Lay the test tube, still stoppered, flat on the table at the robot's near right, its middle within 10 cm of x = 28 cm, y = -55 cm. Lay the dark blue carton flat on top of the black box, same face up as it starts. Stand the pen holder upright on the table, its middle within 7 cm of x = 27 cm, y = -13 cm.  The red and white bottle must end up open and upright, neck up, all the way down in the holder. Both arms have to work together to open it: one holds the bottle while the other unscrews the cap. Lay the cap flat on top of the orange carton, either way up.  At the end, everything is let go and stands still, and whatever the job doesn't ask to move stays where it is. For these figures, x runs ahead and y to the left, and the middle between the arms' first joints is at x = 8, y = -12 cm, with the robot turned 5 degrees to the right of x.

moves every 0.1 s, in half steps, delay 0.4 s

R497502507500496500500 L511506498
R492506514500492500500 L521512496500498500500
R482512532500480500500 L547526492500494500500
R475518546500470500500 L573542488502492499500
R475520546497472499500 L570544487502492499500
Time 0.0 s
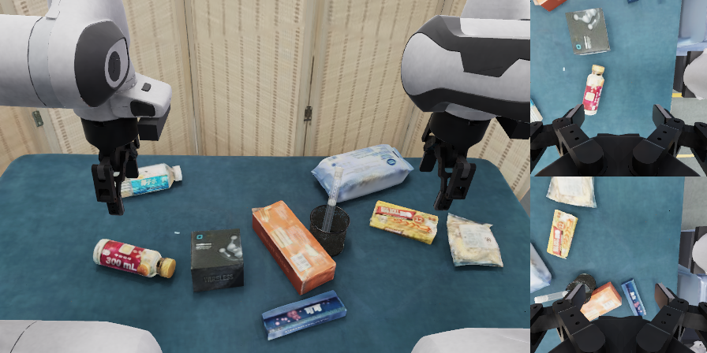C541 R574617373499600501498501400085e574534253 L450621370498600495498495400085e449532256

R473522552496470500492 L578550485500490500500
R472524557494468499492 L579554484500488500500
R472526565496466500494 L587558484500486500500
R479522553496472500500 L569548486500490500500
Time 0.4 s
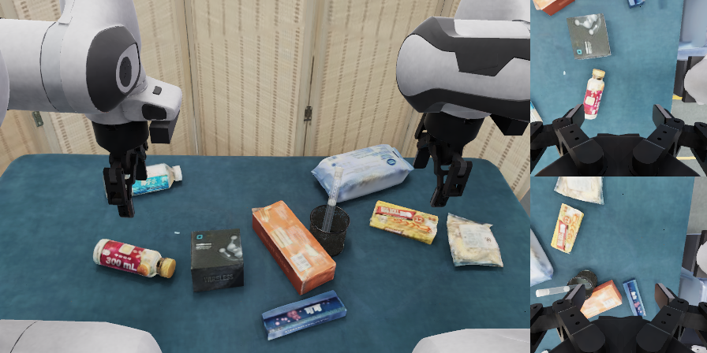C541 R573617376499600503506503400085e575533256 L455623370498600496500496400085e449532256

R477524554496472500496 L570550485499490498500
R476524557497470499500 L573552485499488498500
R472524562497466499500 L582556485501486497500
R478520551497472499500 L567548487500488500500
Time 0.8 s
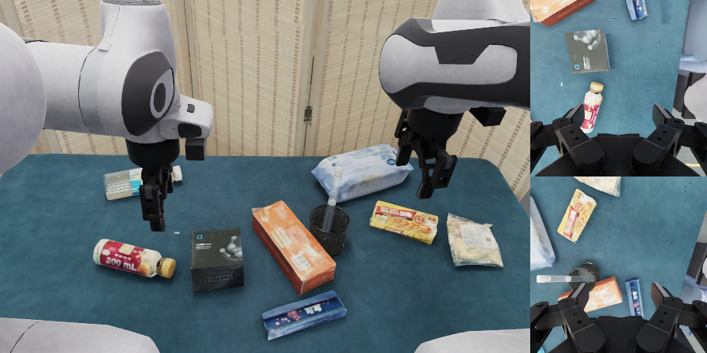C541 R568620382499600502520503402077e576529264 L466628368498600497504497400085e449532257

R479522553497470499500 L570550485500490500500
R479524558497468499500 L575552484499488498500
R475526562497464499500 L584558483499486498500
R480522552496472498500 L568550484497490499500
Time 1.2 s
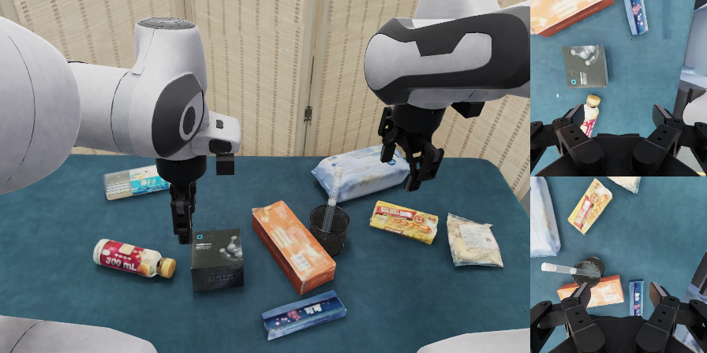C541 R565622389499600502534502406073e576527272 L476634367499600497508498400085e450531259

R478524556496472498492 L570552485497490499500
R477526559496470498492 L575554484499488498500
R474526565497464499494 L585558485499486498500
R481524554497472499500 L570548485497488499500
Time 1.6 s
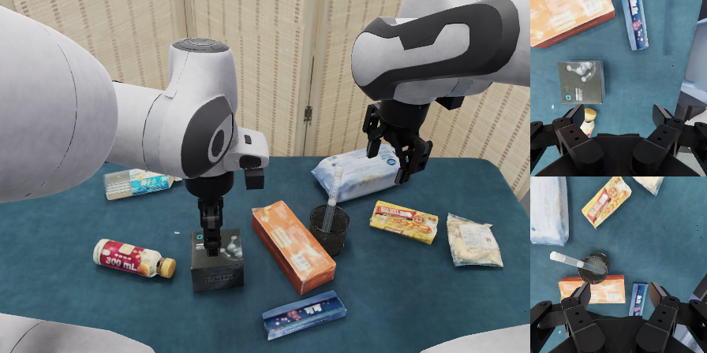C541 R561624395499600502547502412073e576525280 L486640366499600498512499401085e451530263

R478526556497472499496 L573550485497488499500
R477526559497470499500 L579550487497488499500
R473528563497464499500 L590554486498488497500
R477524554497472499500 L577546488496490498500
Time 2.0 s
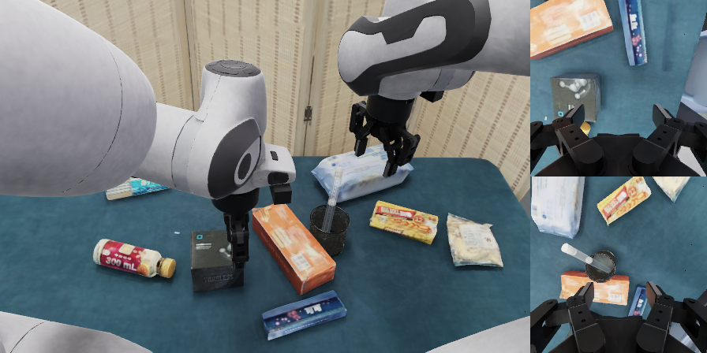C541 R558626402499600501559502420065e575525288 L496646364499600499516500401085e453528268

R477528554497470499500 L579550487496488498495
R475532555497468499500 L581554487496488498495
R475536558497464499500 L586558487496486498500
R475548555497460499495 L580572488497486499500
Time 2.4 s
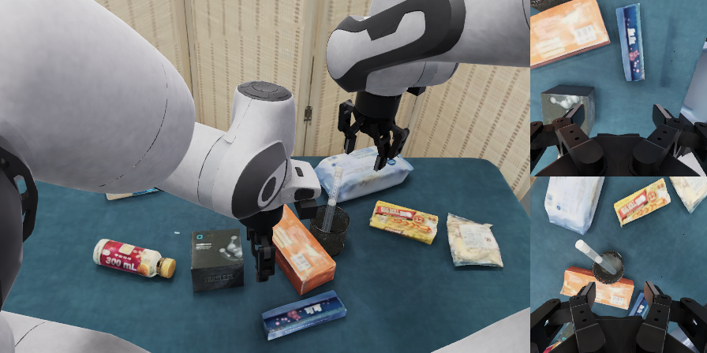C541 R554629408499600501570501429060e573525296 L505652362498600501520501402085e456527275

R478556549497460499495 L567576491497488499500
R483558541497464499500 L555576497497488499500
R488546531497474499500 L538560500496490500500
R492542521500476500500 L524554501496492500500
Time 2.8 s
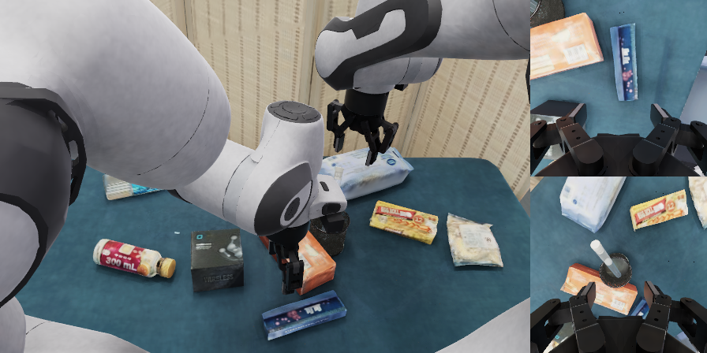C541 R551632415500600501581501441060e571526304 L516658360500600501525501403080e459526284

R495538515500478500500 L518548503497494499500
R496538512500480500500 L513544502497494499500
R497536507500482500500 L512540500497494499500
R496534505500484500500 L511536498497494499500
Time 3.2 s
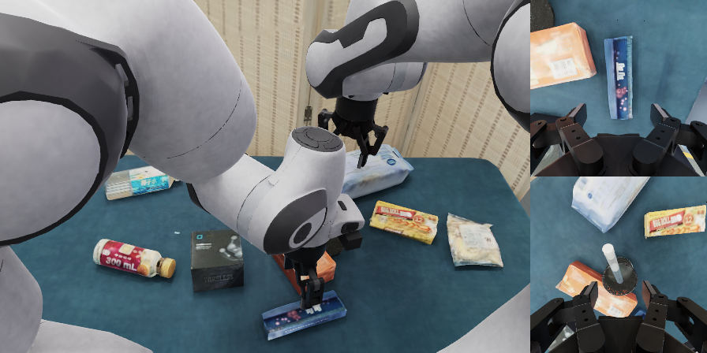C541 R549638419500600500589500455055e570528311 L523666359499600501529501404080e463526296

R498530504498488501500 L511530498
R498530501498488501500 L509528499
R497530499500488500500 L507528500
R498530501500488500500 L506528501
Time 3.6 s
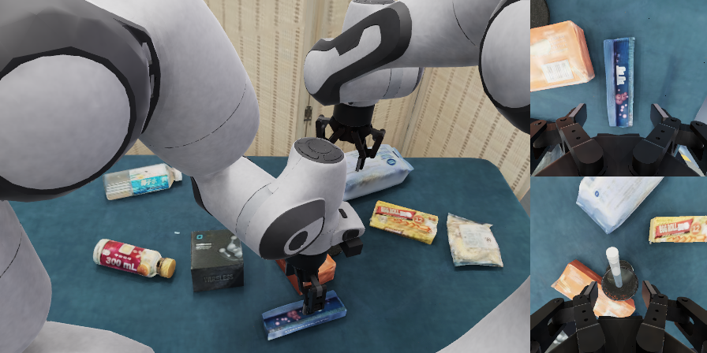C541 R549642421500600500593500463055e569528314 L524671359499600501531501405080e464527303

R497528499500490500500 L506526501
R499522498500494500500 L504520502
R498518497 L504516502
R498514497 L502512503
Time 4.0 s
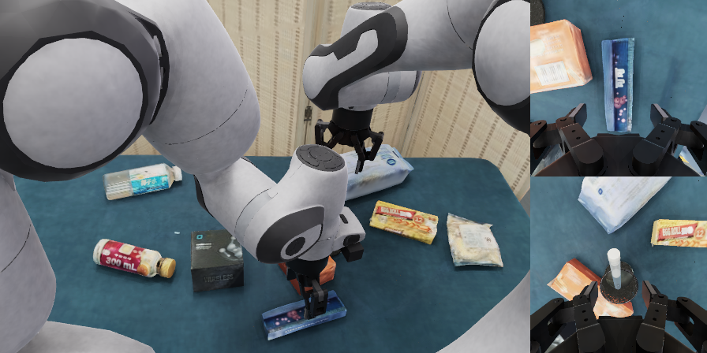C541 R549644421500600500595500468055e569529316 L524674359500600501532501405080e464528307

R498514497 L502510503
R498514497 L502510503
R498512497 L501508502
R499510498 L501508502
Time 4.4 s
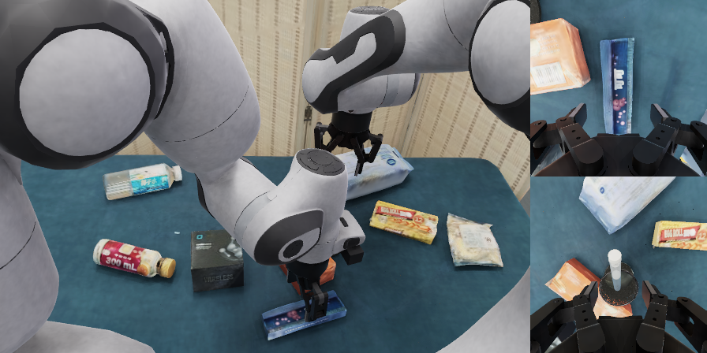C541 R549646421500600500595500469055e568529317 L525676359500600500532500405080e465529310

R500506500 L500504500
R500502500
hold
hold
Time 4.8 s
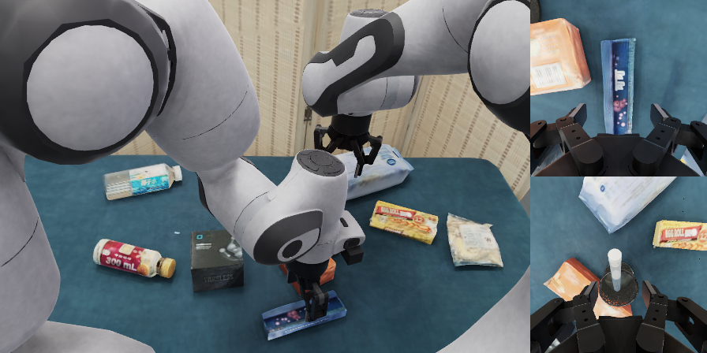C541 R549647421500600500596500470055e568529317 L525677359500600500533500405080e465529311

hold
R498500501 L499502498
R499504503 L497506499
R498514504 L497516499
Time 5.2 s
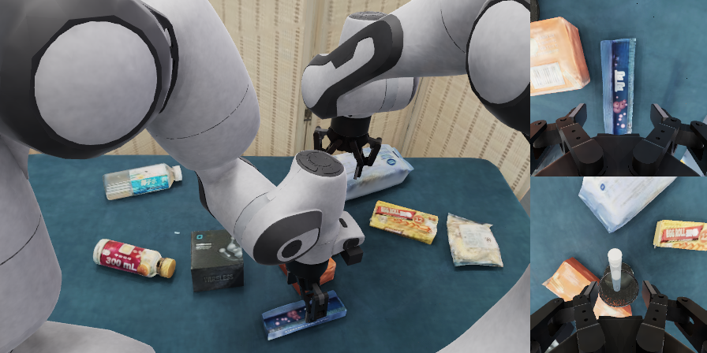C541 R549648421500600500596500471055e568530317 L525677359500600499533500406080e465529312

R496522505 L496524498
R495536508 L495534496
R494544509 L497540495
R494550509498502501495 L499544491
R493552507498502501495 L502548492
R494550506 L505542492
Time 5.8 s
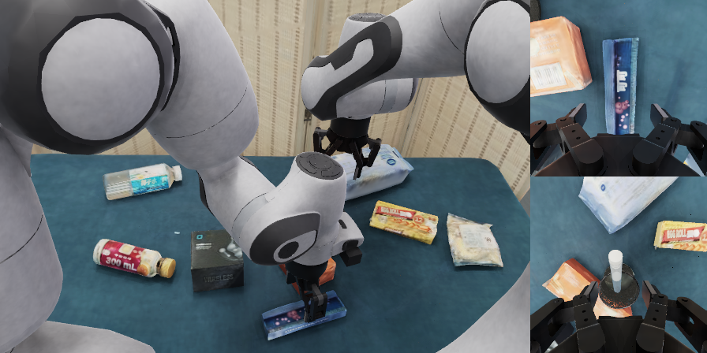C541 R548649421500600500596500471055e568530318 L524679360500600501533501405080e465530314

R496544505 L506536494
R495536503 L508528497
R497524502 L509518499
R496518500 L509514499
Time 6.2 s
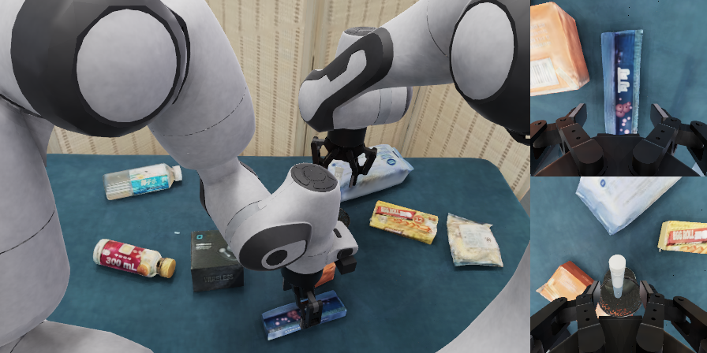C541 R548656422500600500596500471050e567532322 L523684360500600501533501405080e466532320

R496516500 L509510499
R496518500 L506512499
R496520500 L506512499
R497520499 L506512499
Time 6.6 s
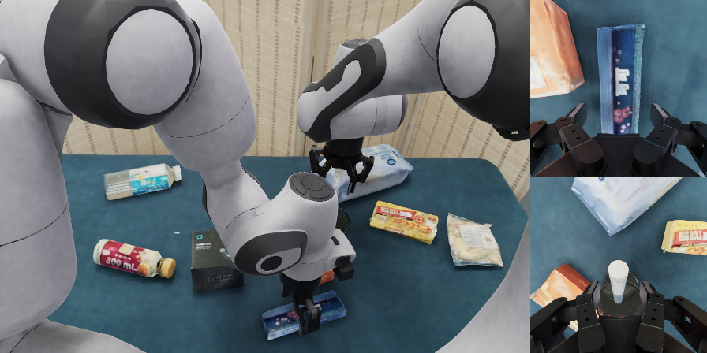C541 R548661422501600500596499471050e566533326 L523688359500600500533500406080e467534324

R497518499 L506512499
R497514499 L506508499
R496508500 L506506499
R496504500 L506504499
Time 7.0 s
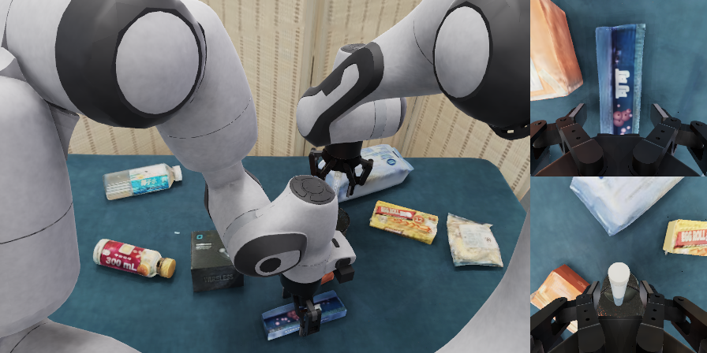C541 R548663423501600500596499471050e566534327 L523690359500600500533500406080e468535326

R496502500 L507502500
R496502500499502503460 L506500501500498500460
R498502501498502501460 L504500500500498500460
R498502501498502501460 L504500500500500500460
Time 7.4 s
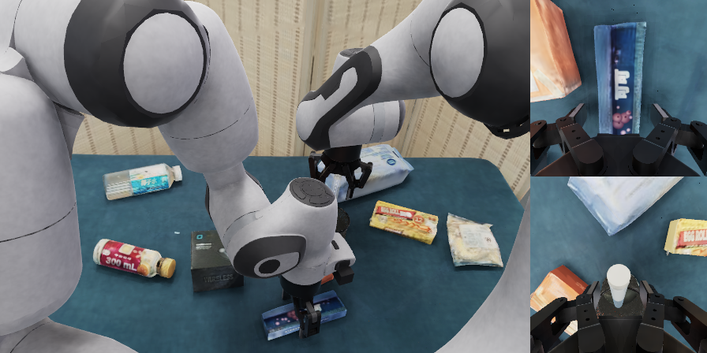C541 R548665422501600500596499471050e566534328 L523691359500600499533500406080e468536327

R498500501500502500462 L503500498500500500460
R498500501500502500472 L502500499500500500460
R498500501500502500481 L500500500500500500460
R498500501500502500482 L500500500500500500460
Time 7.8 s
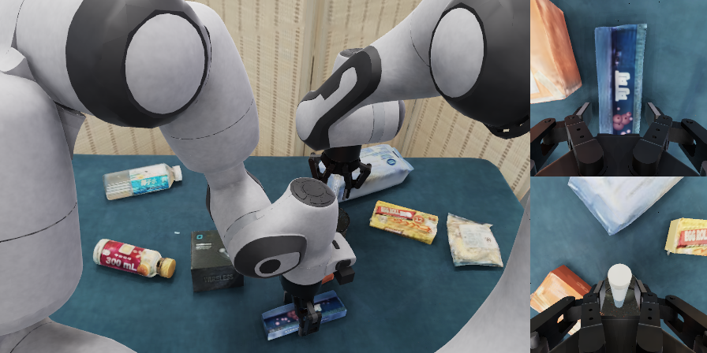C541 R547665422500600500596500471033e566534328 L524691359500600500533500406062e468536327

R498500501500502500482 L500500500500500500460
R500492504500502500482 L500500500500500500460
R501484506
R503462512
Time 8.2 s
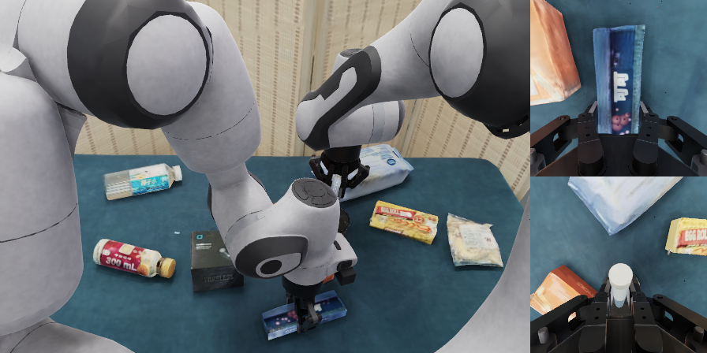C541 R547665422500600500596500471018e566534328 L524691359500600500533500406045e469536327

R507440519
R509414523
R513396525
R512408516
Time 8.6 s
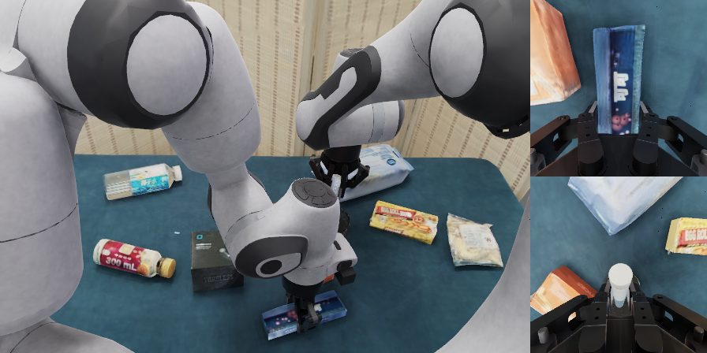C541 R547665423500600500595500470018e566534328 L524691359500600500533500406045e469536327

R514406515 L500494500
R513406513 L500488500
R512422509 L500486500
R516414511 L500472500
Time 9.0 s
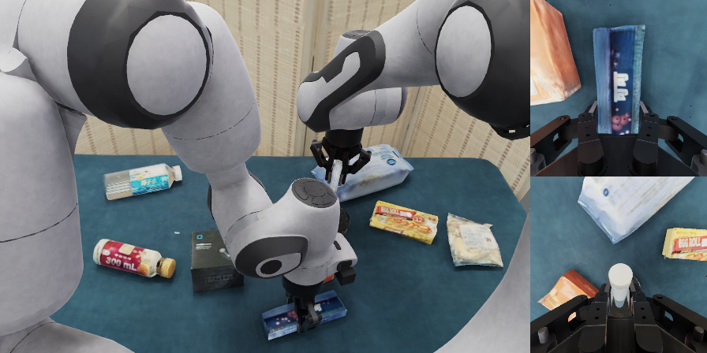C541 R548656427500600501595501469018e566533326 L524691359500600500533500406045e469536327

R521408511 L499458498
R519428505 L497458499
R531436490492500503490 L489442502
R543446474490504506490 L482430502
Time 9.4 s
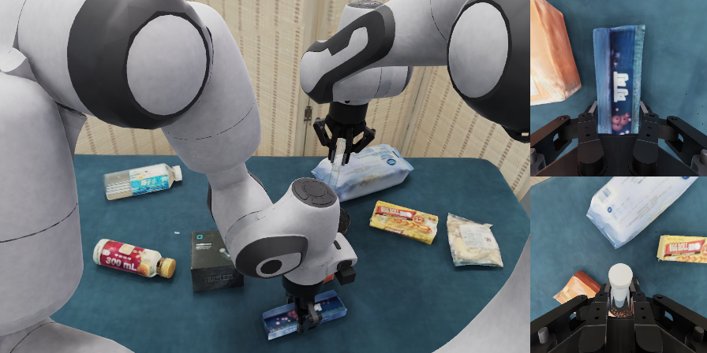C541 R548645430500600501595501469018e568532323 L524691359500600500534500406045e469536327

R558466450483510511490 L477420500502504503490
R571480433482514513490 L471414499503504505490
R570490426482514513490 L466420498504506507490
R569502417483514515490 L457430498504508507490
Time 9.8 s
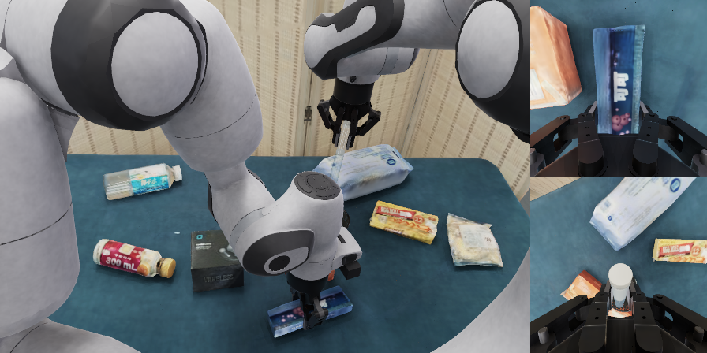C541 R550636432499600500594501467018e569531321 L527687359502600499535498406045e468534324

R565508408483514515490 L453438501504508507490
R564510402482514516490 L450444503503508505490
R548504418487510513490 L453458501503506505490
R548502418487510513490 L449462505501508506490
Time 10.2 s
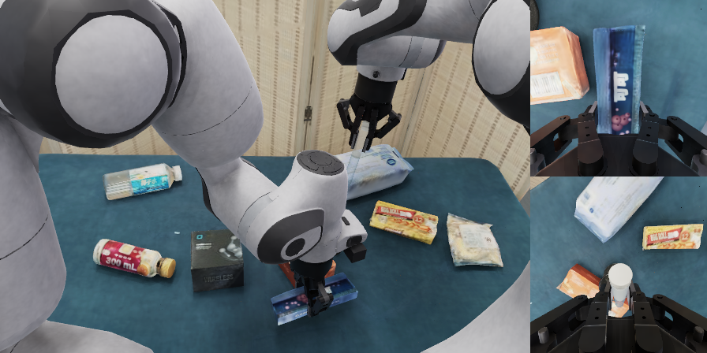C541 R559635426493599493591504459018e571530318 L528677360503600498535497406045e465530315

R548502418488512515490 L445464506501508506490
R555506410484514517490 L441462511501510506490
R544502423488510515490 L447468509500508504490
R548504421488510515490 L440470513502508503490
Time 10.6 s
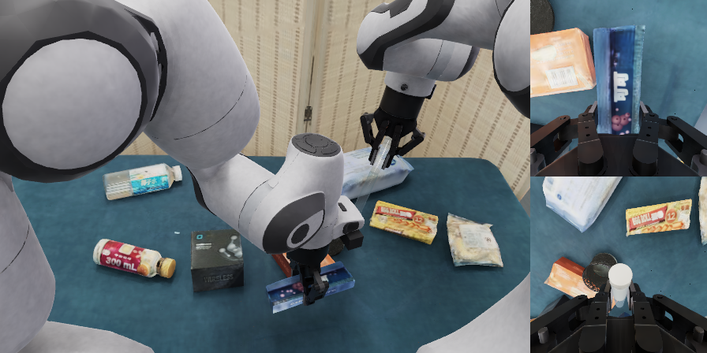C541 R567638417485598486587506451018e574529315 L525671362502600499534499406045e464528306

R548504418488512515490 L433474518502510503490
R553506411484514517490 L425476520500510504490
R541502425488510515490 L434480515500508504490
R544502423489510516490 L432480516500510504490
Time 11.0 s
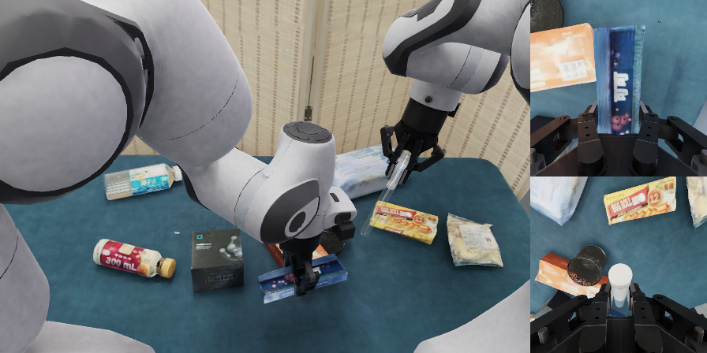C541 R575641408478596481582508443018e576528312 L521667364502600499532499405045e463527301

R543504422489512516490 L431480517500510504490
R550506413485514518490 L424480521499512503490
R537502427488510515490 L434482515499510503490
R541502425489512516490 L432482516499510503490
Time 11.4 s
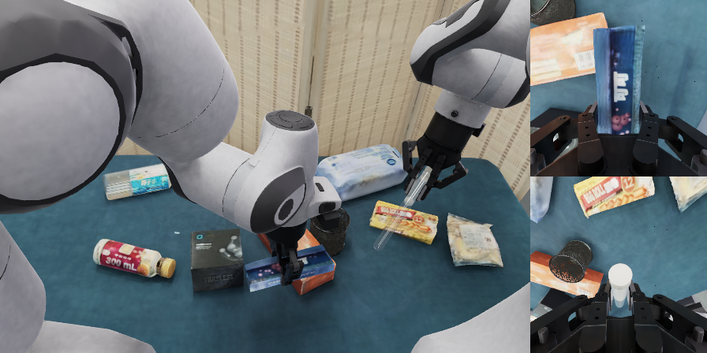C541 R582644399471593477577508436018e578527310 L515665369501600500529500404045e461526299

R540504424489512516490 L432482516499510503490
R545508416487514520490 L427480519499512503490
R535504431489510516490 L437482513499510503490
R539506429489512516490 L436482514499510503490
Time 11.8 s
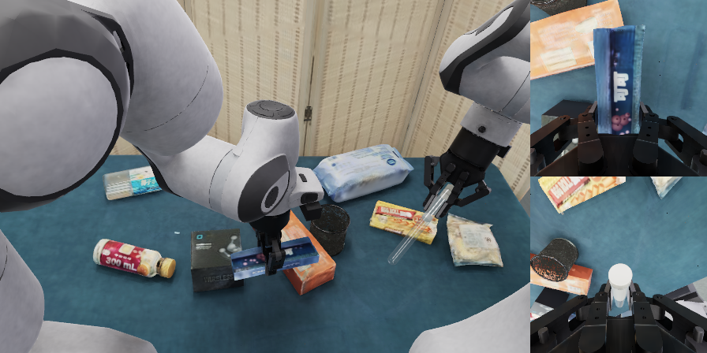C541 R590646390463589474571508430018e580527309 L508664373501600500526500403045e460526298

R541510430487512517490 L435482517499512503490
R546516422484514519490 L430480520499512503490
R535514438489510516490 L440482513499512503490
R538524439487512517490 L443484514498512504490
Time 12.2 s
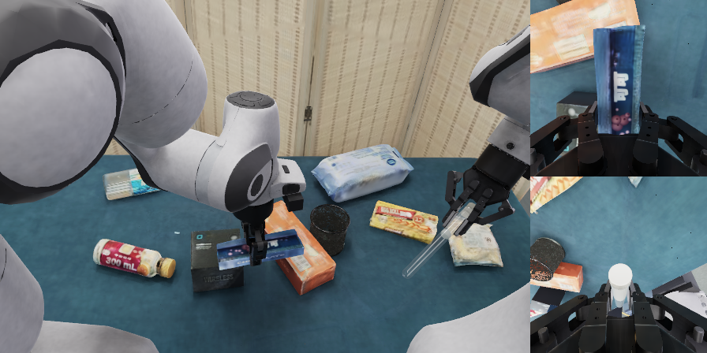C541 R597648381456585472564508424018e582527309 L501663378501600500523500403045e459526298

R538530439485514518490 L444486516498512504490
R539538434485514521490 L443488519498512504490
R542550434485516521490 L444492520499512506490
R543560436485516521490 L448498518498512504490
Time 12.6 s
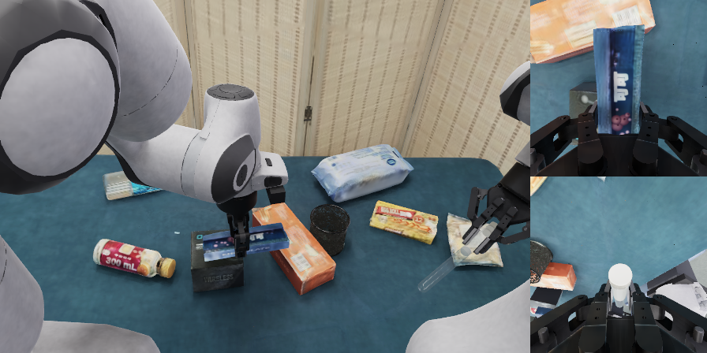C541 R604651372449581471557507418018e585528310 L494662382502600500520500402045e458526298

R541566441485516521490 L453504515498512504490
R527546460487510517490 L466504509498510504490
R527550467489508516490 L472510508497508502490
R525554473489508516490 L476516508498508501490
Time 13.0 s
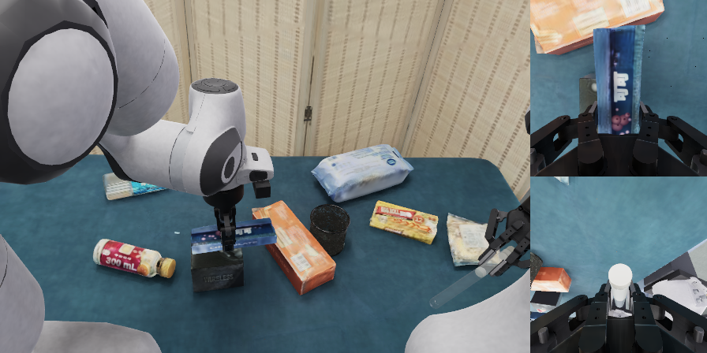C541 R610657364441575471549505413018e589530315 L488661385501600501517501401045e457526299

R526558474489508516490 L477518509498508501490
R526566474491506515490 L479524508499508503490
R524566478492504514490 L484526508499508503490
R518560484495502510490 L487526506499508503490
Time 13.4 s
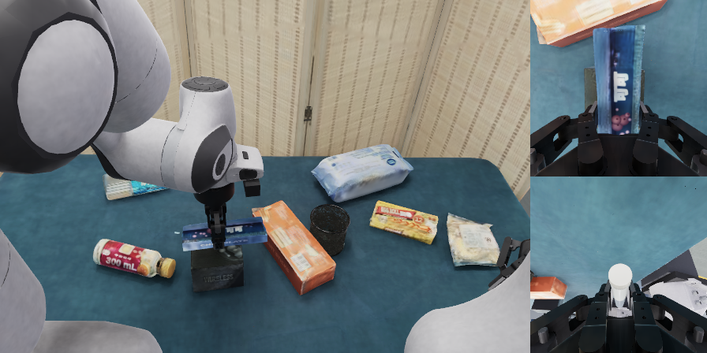C541 R615667357434569471542502409018e594535323 L484662387501600500516500401045e456526300

R512552493498500508490 L489524505
R509542499 L489520505
R507534503 L489516505
R508528505 L491512505
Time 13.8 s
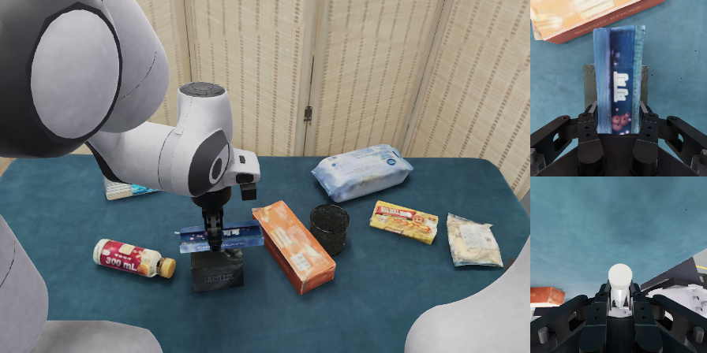C541 R618677353429565472537500407018e599541332 L482665387500600500514500401045e456526303

R507516503 L491508505
R507514503 L491506505
R507514503 L490508504
R506516501 L490508504
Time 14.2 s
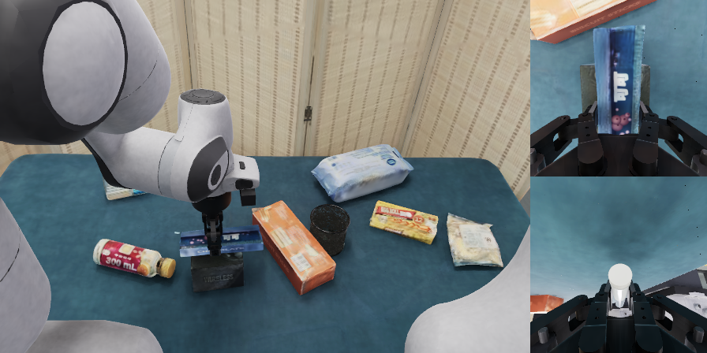C541 R618683352428563471536499407018e602546337 L482668387500600499512499401045e456527307

R506514501 L490508504
R507514500 L489508502
R507512500 L489508502
R507508500 L490506504
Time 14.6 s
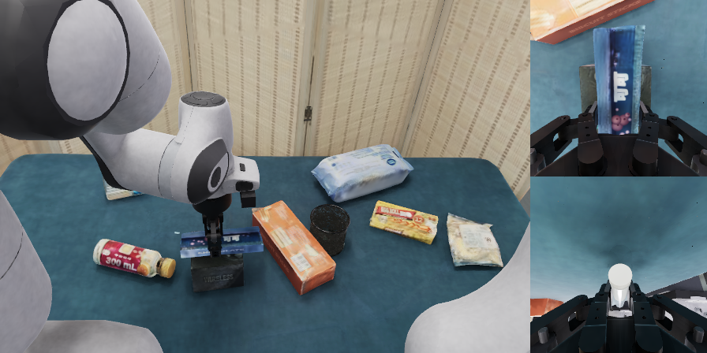C541 R618686352428563471536499407018e603548339 L482669387500600499512499401045e456527308

R506504501 L490504504
R506502501 L490502504
R506500501 L490500504
R506500501 L490500504
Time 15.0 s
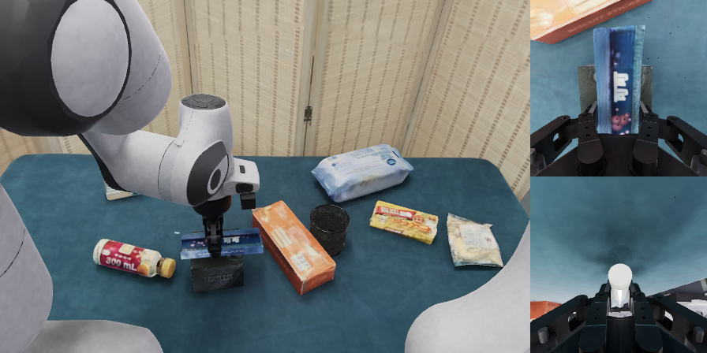C541 R618688352428563471536499407018e604549340 L482671387500600499512499401045e455527309

L492500503
L496500500
hold
R497498499 L503500498
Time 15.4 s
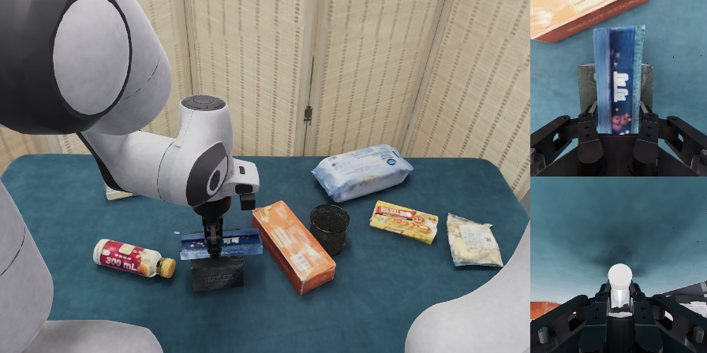C541 R619689352428563471537500407018e604549340 L482671388500600499512499401045e455527310

R497498499 L505500497
R497496499
R497496499
R497496499
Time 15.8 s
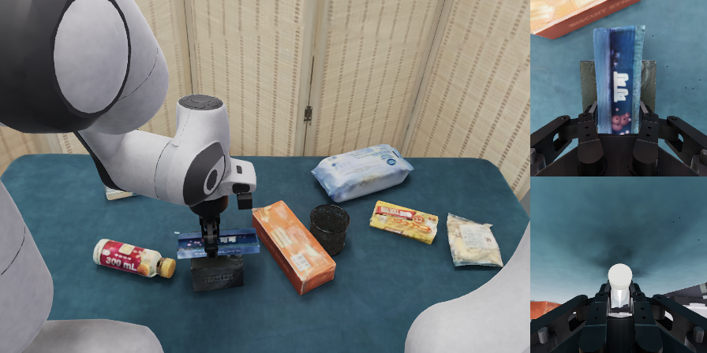C541 R619689353428563471537501407018e604550340 L481671388499600500512500401045e455527310

R497496499
hold
hold
hold
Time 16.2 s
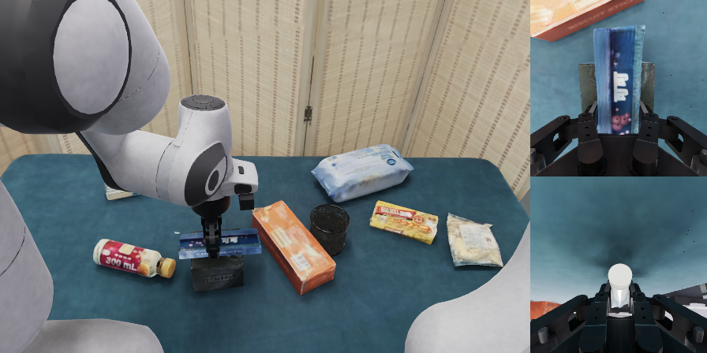C541 R619689353428563471538501407018e604550340 L481671388499600500511500401045e455527310

hold
R500498500499500498527 L499500498499500498530
R500498500499500498527 L499500498499500498530
R500498500499500498527 L499500498499500498530
R500498500499500498520 L499500498499500498522
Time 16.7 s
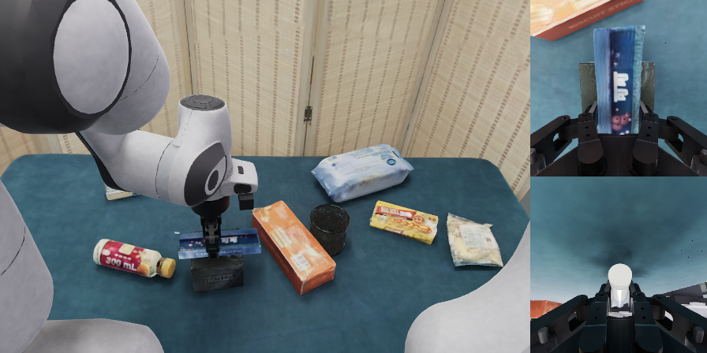C541 R619689352427562471537501407018e604550340 L481671388499600500512500401045e455527310

R500498500499500498511 L500500500499500498514
L500500500499500498505
R504490502 L502500499
R507482503 L502500499
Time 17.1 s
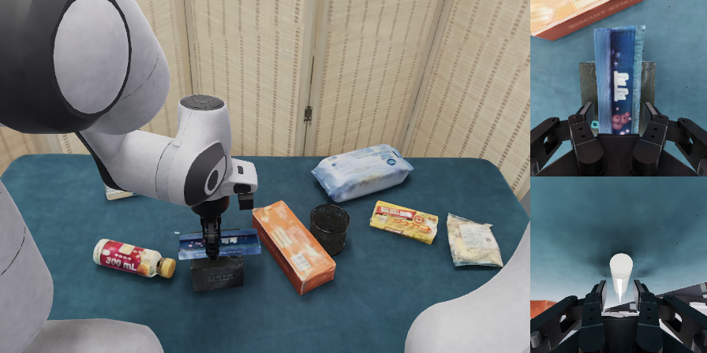C541 R619689352427562471537501407039e604550340 L481671388499600500512500401066e455527310

R510458508 L500500500
R512438512500500496500 L500500500
R502418515499500491500 L499494498
R493406516502500487500 L499490498
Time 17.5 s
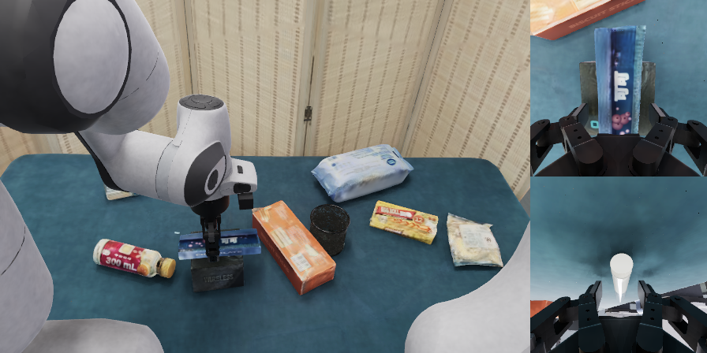C541 R619688353427562471537501407045e604549340 L481671388500600500512500401075e455527310

R484410512502500487500 L499488498
R465412508502500485500 L499482498
R453416503503502482500 L497476499
R444418501502502480500 L497470499
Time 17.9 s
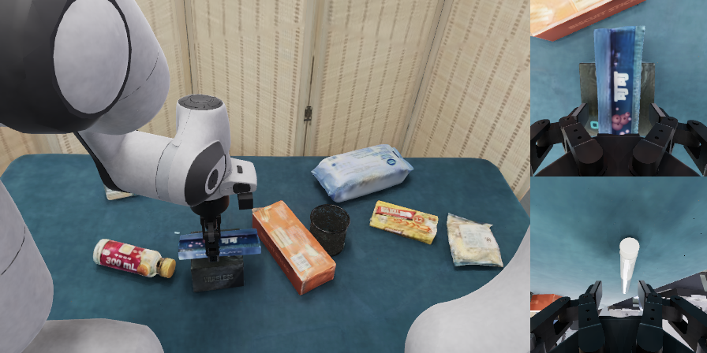C541 R620681356428563473536501407045e602546337 L481671388500600499512499401075e455527310

R456440497503502482500 L497470499
R453450503504502479500 L496464498501500502505
R450456510504502476500 L495460496501500502505
R446458515506502475500 L497458495
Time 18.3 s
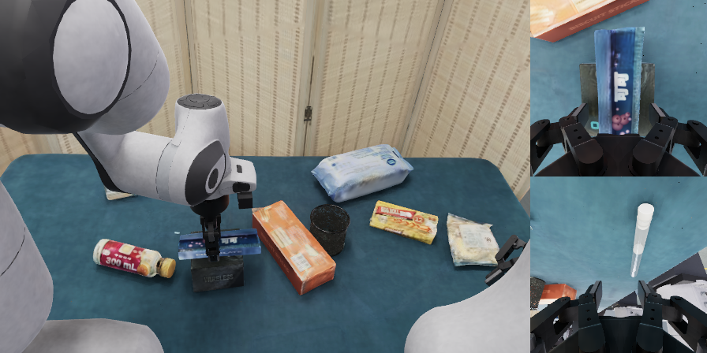C541 R617668361431568475535500406045e596537327 L481671388501600499512499401075e455527309

R434466527505502474500 L490456495499502503500
R428474535507504472500 L484454493
R427482538507504472500 L480454494499504503500
R427492542507504472500 L471460495499506503500
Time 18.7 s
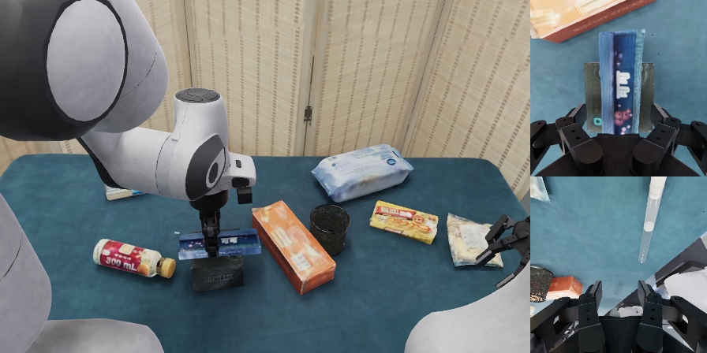C541 R610659364435573477533499406045e590531316 L481668389501600500512500401080e455527307

R427500545508504474500 L462464495499508503500
R427504550508504474500 L456470494499508503500
R447506535506504482500 L465476493499506503500
R446506538506506482500 L460480492501506502505
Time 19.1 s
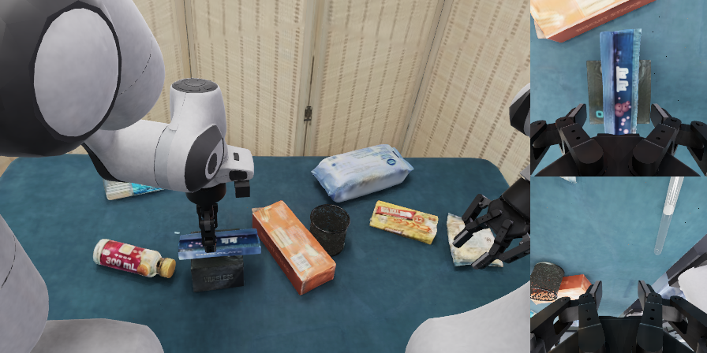C541 R599654372443580480531498405045e585527307 L480663389501600500510500401080e455526303

R445506544507508481500 L455484488501508502505
R438506552509508480500 L445486487499510503500
R447506540507506484500 L454488486499508503500
R444504542507506484500 L449490487499510503500
